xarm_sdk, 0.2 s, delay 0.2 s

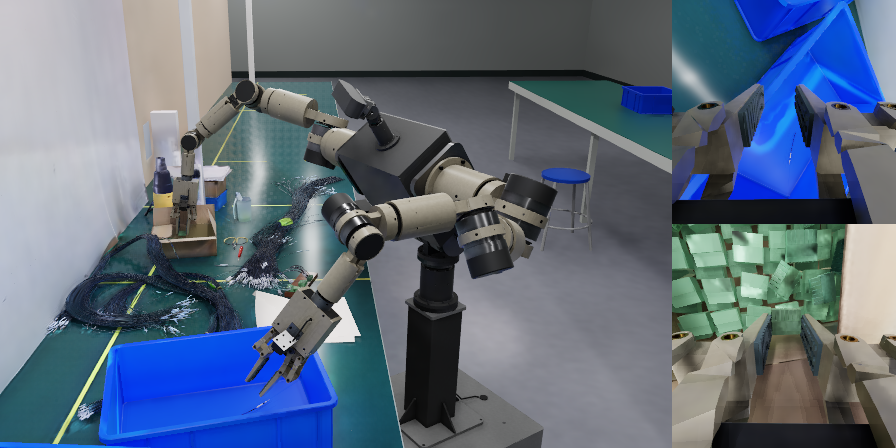R 553 -722 61, 14 -5 -99, 87 -47 15, 25. L 822 476 218, 50 -29 -82, 35 -79 50, 26. Base. Head -21 66. Camera 1219 1365 859, -49 -80 -34, -85 53 0
right.set_servo_cartesian([552.6, -722.3, 60.8, 171.5, -1.0, 62.0])
right.set_gripper_position(277)
left.set_servo_cartesian([822.3, 475.9, 217.7, 148.5, -17.0, 34.2])
left.set_gripper_position(292)
base.move(0.0, 0.0, 0.0)
head.move(-20.6, 66.0)

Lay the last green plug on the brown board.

right.set_servo_cartesian([551.6, -721.6, 67.4, 171.6, -0.9, 62.0])
right.set_gripper_position(0)
left.set_servo_cartesian([822.4, 475.8, 217.7, 148.5, -17.0, 34.2])
head.move(-20.5, 66.0)
